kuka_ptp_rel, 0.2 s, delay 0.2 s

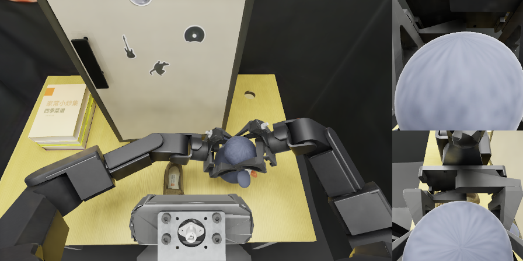R joints -20 35 20 -100 -70 61 68, 338 -119 323, 2 83 -56, 100 -3 0, 81. L joints 41 -21 -70 89 43 -30 -10, 342 -122 293, -2 -98 -21, -100 2 0, 81. Camera 61 -1 886, 52 -1 -85, -1 -100 1

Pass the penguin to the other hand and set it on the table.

R: PTP_REL {A1 -0.02, A2 0.02, A3 0.33, A4 -0.08, A5 -0.10, A6 -0.08, A7 0.19}
R: GRIP(97.6)
L: PTP_REL {A1 0.11, A2 0.02, A3 0.11, A4 0.00, A5 -0.03, A6 -0.04, A7 -0.01}
L: GRIP(40.7)
